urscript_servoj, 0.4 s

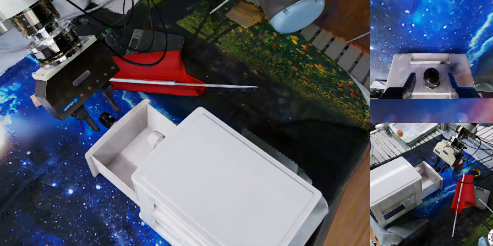R joints -33 -74 98 -92 -58 53, 545 -14 82, 2 61 -79, -100 4 0, 48. Camera 775 327 754, -41 -28 -87, -61 79 4
servoj([-0.5742, -1.2938, 1.7019, -1.5980, -1.0200, 0.9252])
rq_move(141)

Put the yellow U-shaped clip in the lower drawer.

servoj([-0.5843, -1.2963, 1.6839, -1.5763, -1.0260, 0.9197])
rq_move(123)
